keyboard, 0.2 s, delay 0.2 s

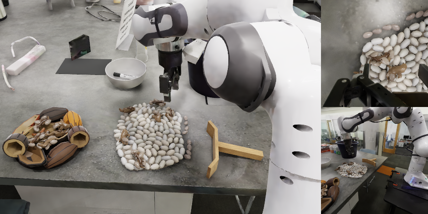R 45 593 757, 7 99 -14, -35 -11 -93, 79. Camera 717, 1 65 76, 100 -1 0

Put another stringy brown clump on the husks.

> d1 f14 s1
